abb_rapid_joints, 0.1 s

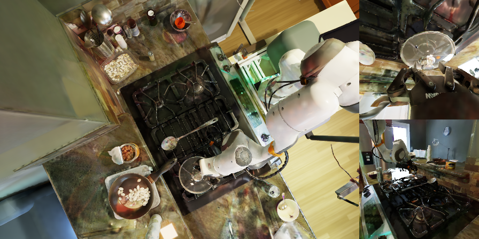R joints 13 9 5 -137 -11 179 8, 592 210 106, 49 18 -85, -34 94 0, 72. Camera 585 -29 1058, -3 -6 -100, -89 45 0
MoveAbsJ [12.5,9.1,5.1,-137.2,-11.3,179.2,8.1], vmax, fine, tool0;
g_MoveTo 71.6;

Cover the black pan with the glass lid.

MoveAbsJ [13.8,9.6,3.4,-136.3,-13.0,179.4,10.0], vmax, fine, tool0;
